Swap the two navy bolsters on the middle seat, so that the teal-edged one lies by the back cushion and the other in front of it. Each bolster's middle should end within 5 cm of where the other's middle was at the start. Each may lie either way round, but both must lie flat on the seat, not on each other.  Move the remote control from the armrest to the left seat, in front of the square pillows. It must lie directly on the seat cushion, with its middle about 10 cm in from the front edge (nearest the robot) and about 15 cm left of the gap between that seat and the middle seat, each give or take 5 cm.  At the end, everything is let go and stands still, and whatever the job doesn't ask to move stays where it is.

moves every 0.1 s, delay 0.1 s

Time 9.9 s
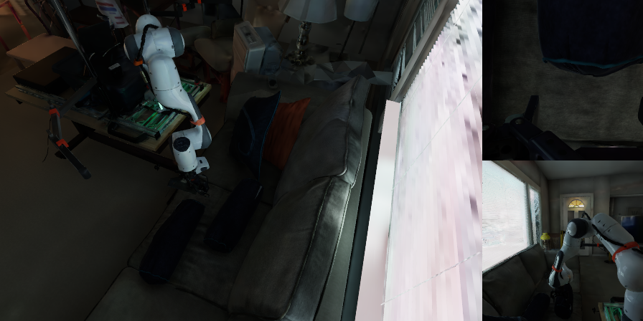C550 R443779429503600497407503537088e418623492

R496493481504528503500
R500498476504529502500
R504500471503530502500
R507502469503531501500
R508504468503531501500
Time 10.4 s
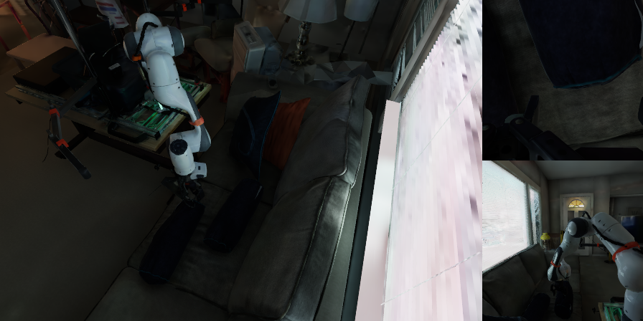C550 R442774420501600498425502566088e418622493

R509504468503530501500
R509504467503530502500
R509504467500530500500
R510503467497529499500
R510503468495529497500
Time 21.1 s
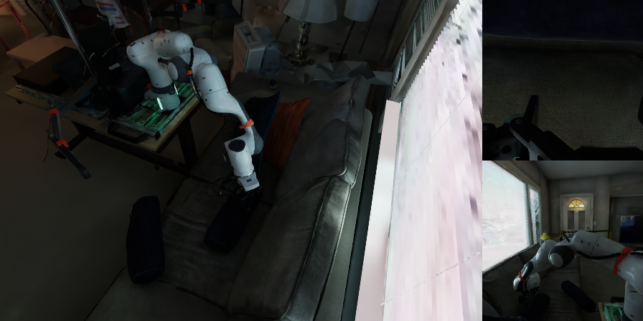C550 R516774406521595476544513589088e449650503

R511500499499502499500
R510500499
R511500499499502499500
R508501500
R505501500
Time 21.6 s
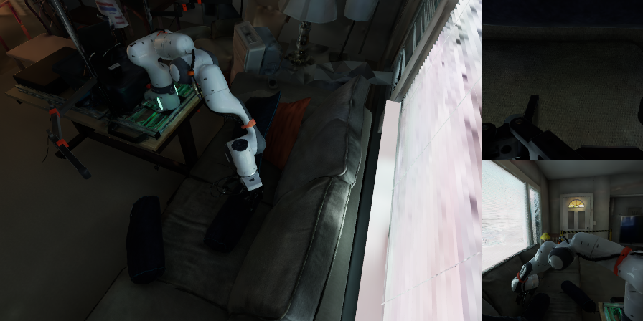C550 R520774406523594475547512588088e450652504

R502501500
hold
hold
hold
hold
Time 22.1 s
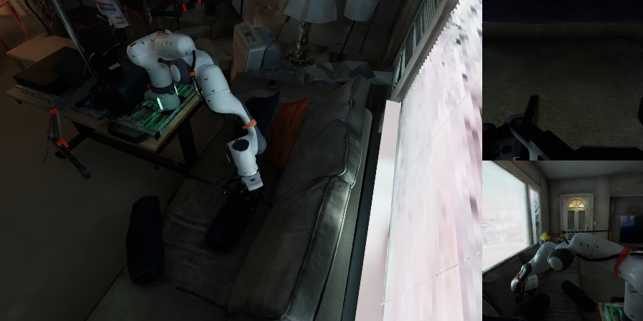C550 R520774406523594474547513587088e451653504

hold
hold
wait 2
R499515500
R499530500
R499538500
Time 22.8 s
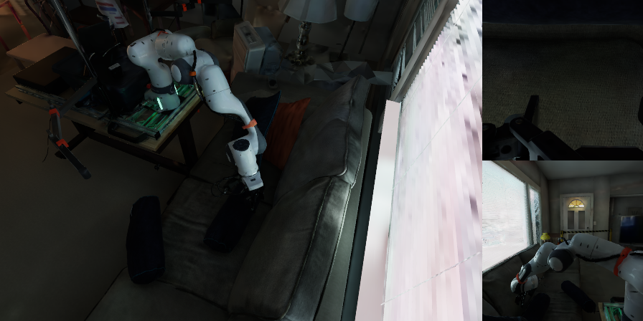C550 R520775407522594474547513587088e451655505

R499546499
R500548496
R501539494499500499500
R502536492
R503534491
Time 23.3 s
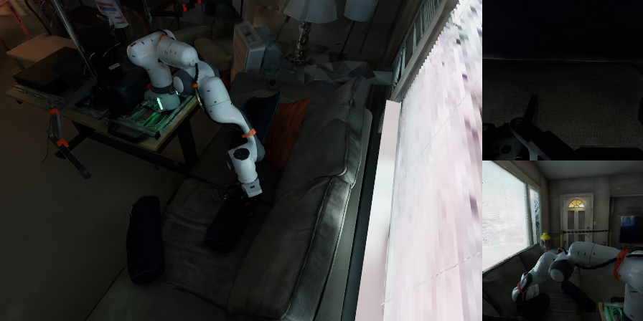C550 R519791409521595475547513587088e450667504

R497528494
R490523498
R477515502501501501500
R468507504503503501500
R461503508505504503500
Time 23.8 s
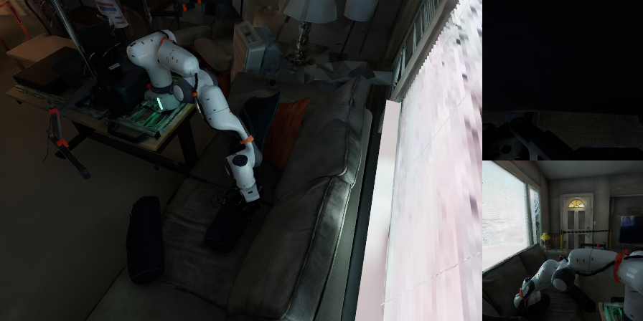C550 R516801409520595475548513587088e448677504

R454503514508505504500
R451503520510506505500
R449503525511506506500
R448503530513506507500e494459488
R448503533514506507500e494461489
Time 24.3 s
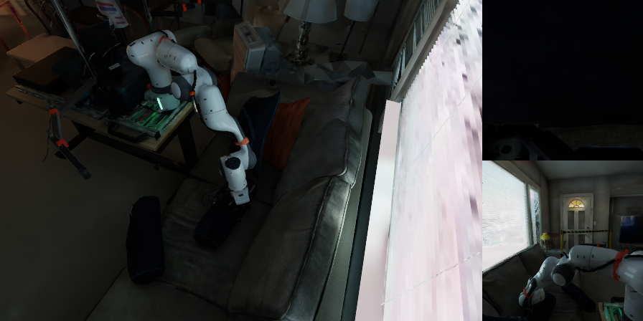C550 R503804410513597480553510584088e447672502

R448503534514506508500
R449503535514506508500
R450502536514509507500
R450501535513512507500
R450498535510514505500
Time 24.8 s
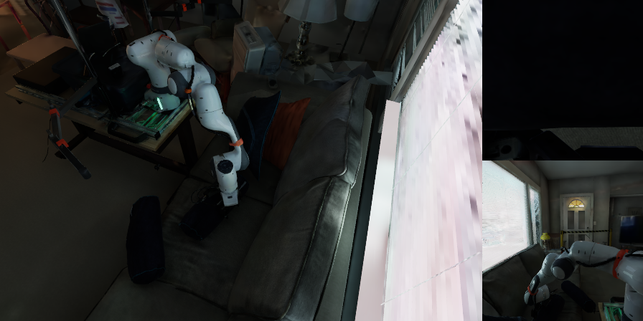C550 R487808418504600493561503579088e446665500

R451495535508515503500
R452493538506516502500
R453491539504516501500
R456490540502516500500
R458489543501516499500
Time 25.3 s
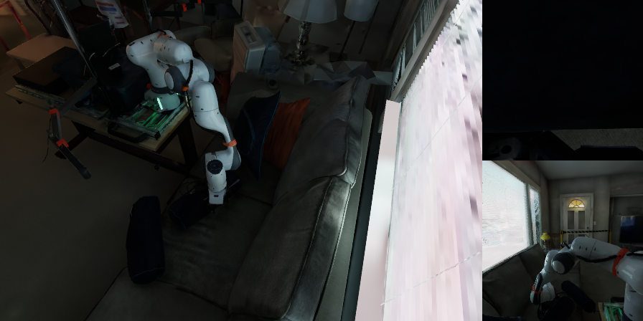C550 R471810425499600499575501567088e445659499

R461489546501516499500
R464488548501516499500
R467488550502515499500
R469487551502514498500e482462493
R471487553502514498500e480464491
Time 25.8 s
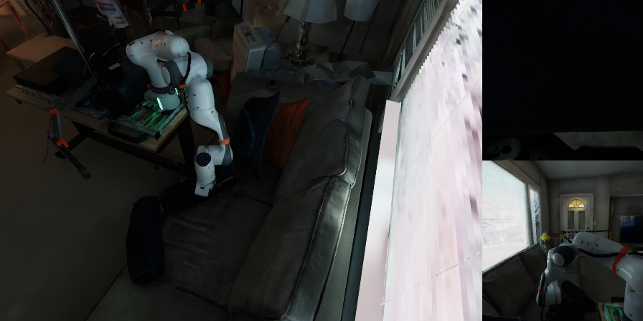C550 R457811436499600499587502550088e444652498

R472487553501514498500
R474486554503514499500
R476485555505514501500
R480485552506513502500
R483485549506512503500
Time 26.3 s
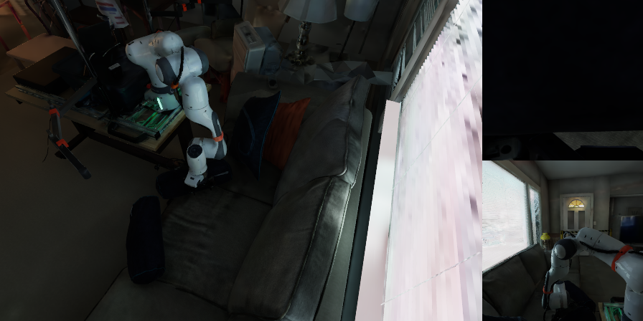C550 R446811451498600502594501533088e440646496

R486486547507511503500
R488486546507510503500
R491486545506506502500
R493486544505504502500
R497484532504501501500
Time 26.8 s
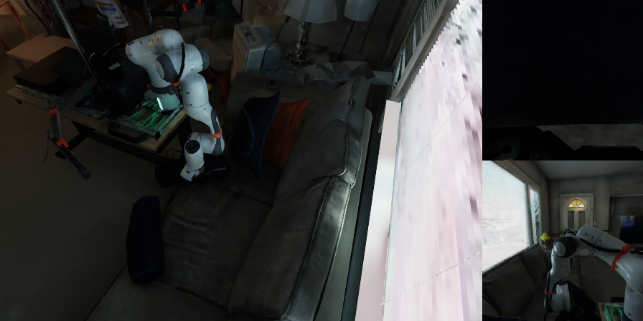C550 R440810463495600508598504520088e441643497

R501482520
R505468507
R505455499
R505434501
R504418506
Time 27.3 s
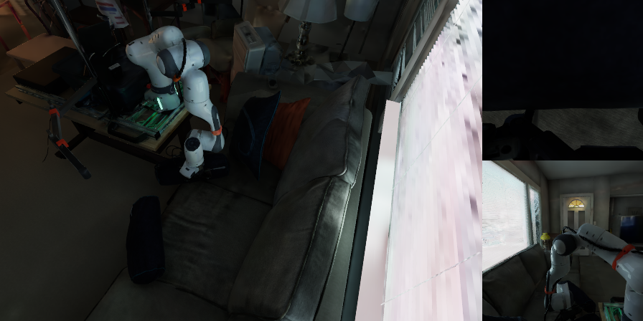C550 R439806464494599509598504519088e442638500

R503431512
R495432512502497499500
R487434509502494499500
R475448498500487498500
R469460490499482496500
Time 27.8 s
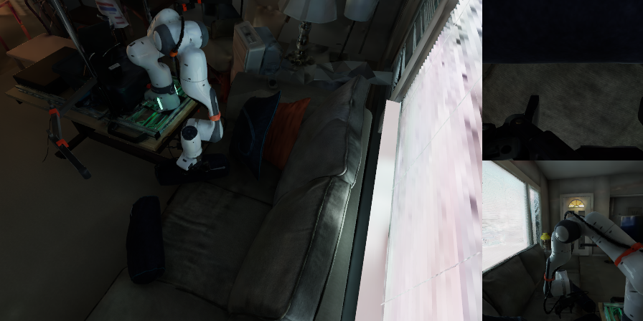C550 R439784459494600508598504521088e440621507

R472473492500482496500
R469483487499480496500
R469489482498478495500e458487481
R474491482498479495500e459490481
R474492477497478495500
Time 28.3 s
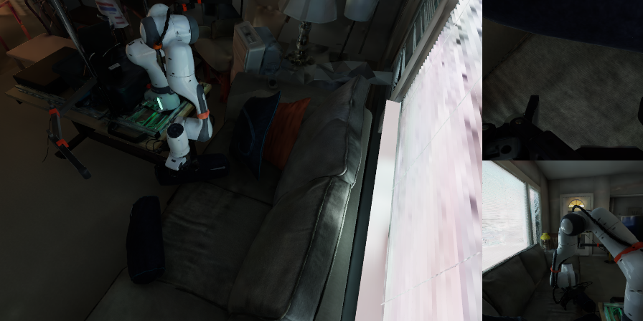C550 R428778452496600506592501539088e431615504

R474491472496477496500
R478491472496478496500
R478492471496477497500
R477493469496476497500
R479494471496477497500
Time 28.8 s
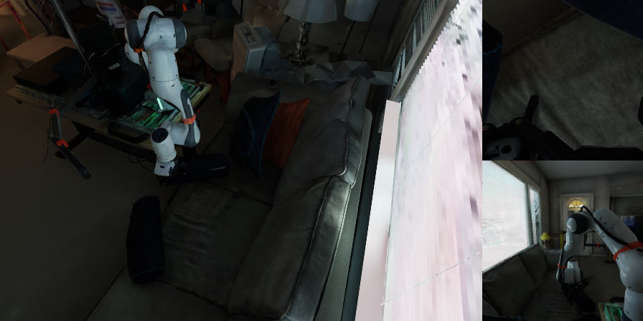C550 R416776441498600503581500559088e419615498

R477496470497477498500
R475498469498476498500
R477499471499477498500
R477500470501477498500
R476501468501476498500
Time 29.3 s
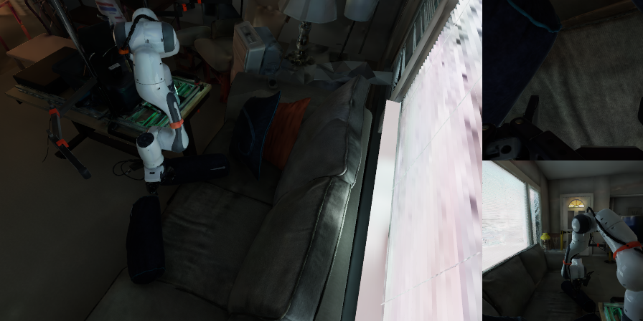C550 R404775429499600500564501576088e410616494

R478501469501477498500
R477501468500477499500
R476501468500476499500
R478501470501478498500
R477501468500477498500
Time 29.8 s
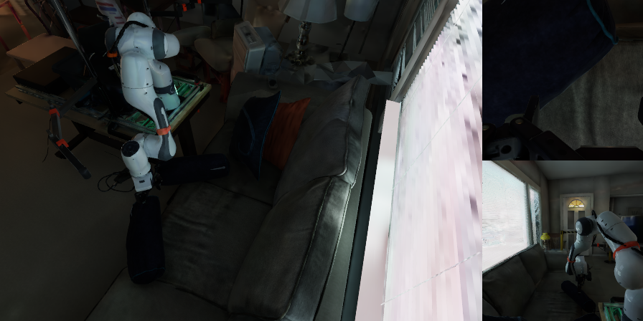C550 R393774418498600500544501590088e402620490

R475501466500476498500
R477501468500478499500
R476501466499477499500
R476501465498477499500e469518492
R478501467497478499500
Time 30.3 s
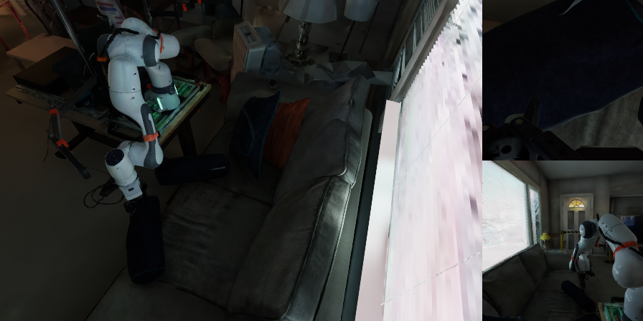C550 R382774406498600499522501598088e394625486

R476501466496478500500
R474501464496477500500
R478501467496478500500
R479501466494478501500
R480501468493479502500
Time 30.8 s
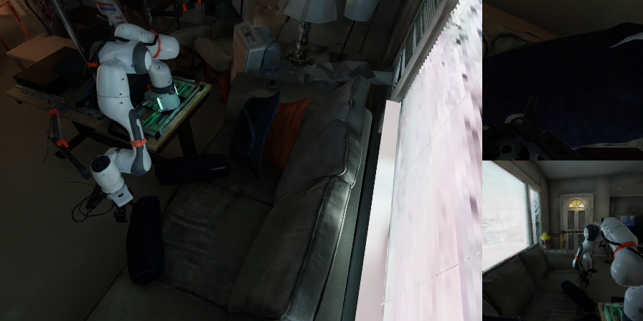C550 R370774395497600494498506600088e386631484

R483501470492480503500
R490500477493486502500
R493500479493487501500
R495500481493488501500
R495499481493488501500
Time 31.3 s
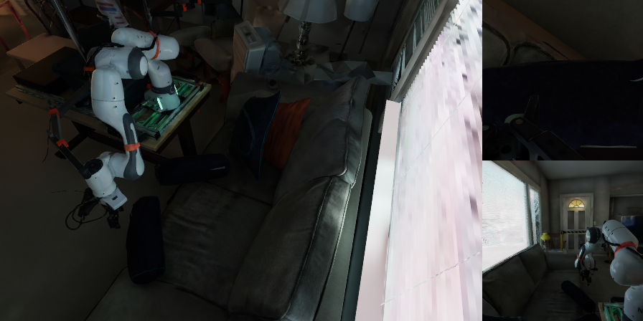C550 R363774387496599488482511598088e382635483

R494499483493489501500
R495499484494490501500
R496498485494491500500
R498498485495491500500
R498498486495492500500
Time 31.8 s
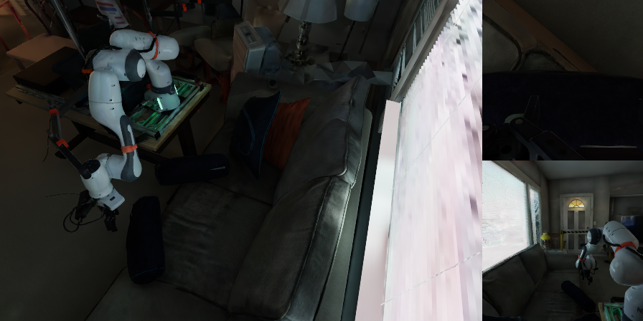C550 R360774384495599484474514595088e379638482

R498498487495492500500
R500498489495493500500
R502498491496495500500
R504498492496495500500
R505498493496496500500
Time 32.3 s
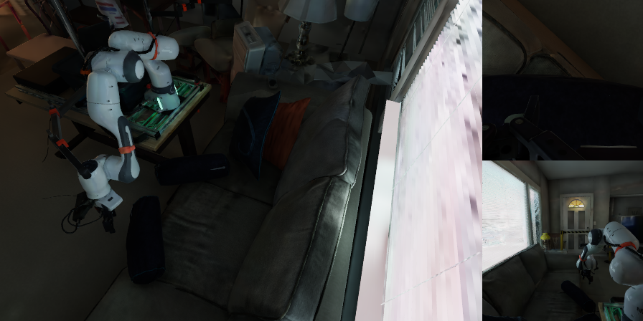C550 R358774382495598482470516594088e378639482

R505498493497496500500
R505498494497496500500
R504498496497497500500
R502499497498498500500
R500499500
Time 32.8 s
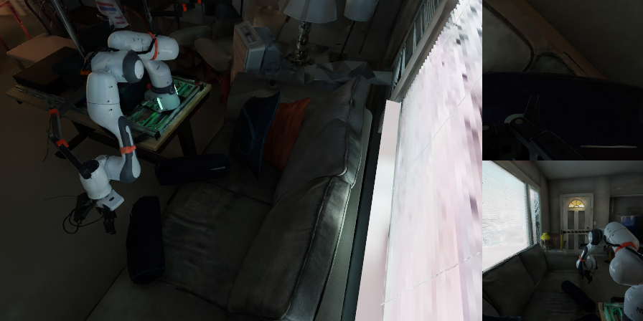C550 R359774380496598479468518593088e377639482

hold
R500500502
R501500502
R501500502
R501500502
R500500502
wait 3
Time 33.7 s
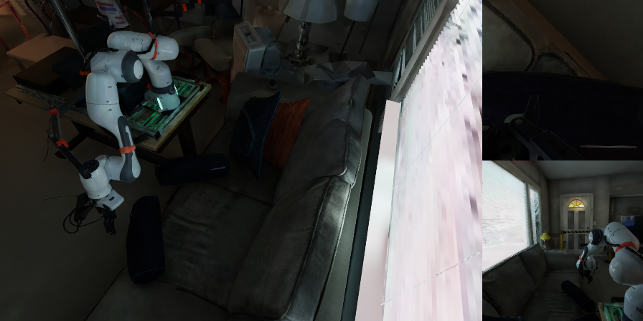C550 R359774380496598479467519592088e377639483

hold
R500499501501492501500
R500500501501483503500
R500501501501477504500
R499502502501474504500
R499503502501473505500
R499504501501473505500
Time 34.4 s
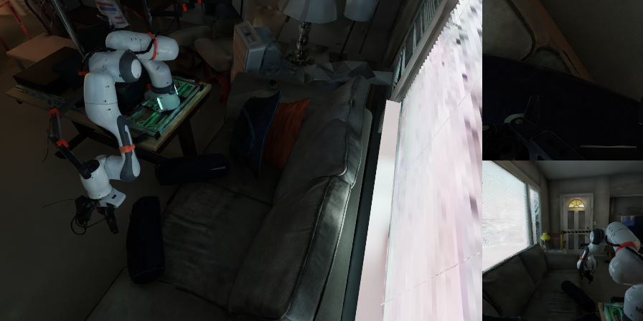C550 R359774380496598479446516582088e375639483

R499504501501473505500
R500505500501473505500
R500506500502473505500
R499506500502472505500
R499507500502472505500e479509504
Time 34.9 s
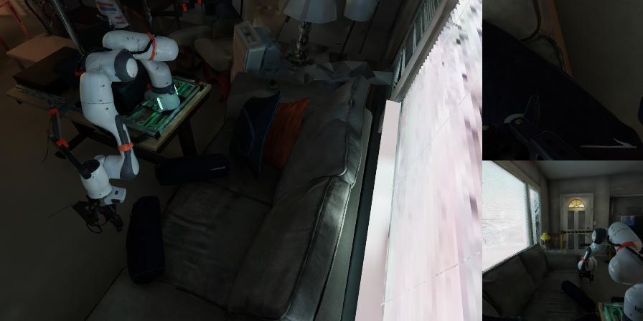C550 R359775380496598478420510559088e371640484

R498507500502473504500e476511505
R497507501502473504500
R494507501503474505500
R495507500503473505500
R497508500504473506500e471519508
